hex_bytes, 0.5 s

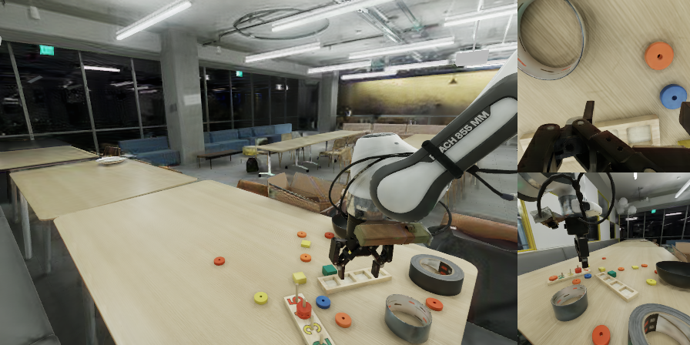R 235 402 530, -2 100 2, -100 -1 -9, 78. Camera 500, 0 25 97, 100 2 0

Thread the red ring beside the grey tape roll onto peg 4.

807510815800806842136
